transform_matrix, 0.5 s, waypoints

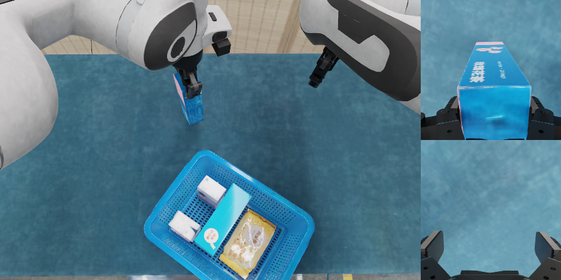R 603 -287 276, 0 0 -100, 81 -59 0, 85. L 583 31 252, 2 4 -100, -92 -39 -4, 48. Camera 199 -22 824, 39 -1 -92, -1 -100 0
right matrix: 0.586 0.810 -0.003 0.603 0.810 -0.586 0.001 -0.287 0.000 -0.003 -1.000 0.276; gripper: 0.085
left matrix: 0.387 -0.922 0.022 0.583 -0.922 -0.386 0.044 0.031 -0.032 -0.037 -0.999 0.252; gripper: 0.048

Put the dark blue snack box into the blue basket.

right matrix: 0.586 0.810 -0.003 0.603 0.810 -0.586 0.002 -0.286 0.000 -0.003 -1.000 0.276
left matrix: 0.397 -0.918 -0.003 0.579 -0.918 -0.397 0.004 0.025 -0.005 0.001 -1.000 0.253
